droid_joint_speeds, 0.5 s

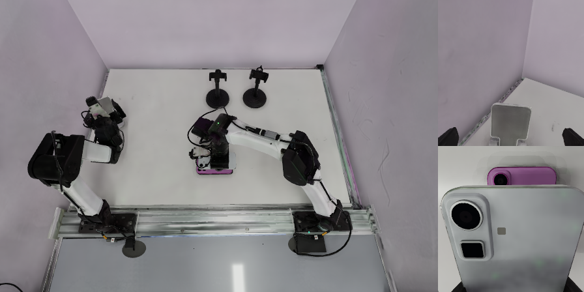R joints 59 128 112 -72 -3 -31, 222 -18 81, -4 4 -100, 100 0 -4, 71. L joints -5 103 31 67 -33 -7, 432 453 154, 88 46 -7, 47 -88 6, 95. Camera -150 -24 948, 45 1 -89, -1 -100 -1

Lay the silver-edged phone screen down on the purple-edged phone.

[0.00, 0.01, 0.02, -0.02, 0.00, 0.00, 0.68, 0.01, 0.01, 0.03, 0.01, -0.02, 0.00, 0.00]
